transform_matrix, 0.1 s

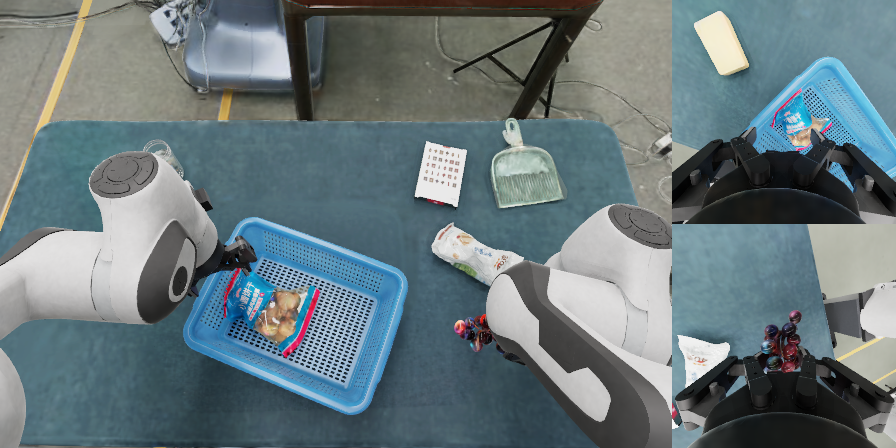R 354 -309 132, -22 7 -97, -92 32 23, 41. L 433 187 155, -6 -6 -100, 43 -90 3, 85. Camera 236 -21 862, 40 2 -92, 4 -100 -1
right matrix: -0.329 -0.919 -0.217 0.354 -0.944 0.322 0.069 -0.309 0.006 0.228 -0.974 0.132; gripper: 0.041
left matrix: 0.900 0.431 -0.060 0.433 0.428 -0.902 -0.059 0.187 -0.079 0.028 -0.996 0.155; gripper: 0.085

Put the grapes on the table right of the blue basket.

right matrix: -0.311 -0.921 -0.236 0.351 -0.950 0.302 0.074 -0.313 0.003 0.248 -0.969 0.058; gripper: 0.001
left matrix: 0.655 0.751 -0.083 0.418 0.743 -0.660 -0.117 0.157 -0.142 0.015 -0.990 0.153
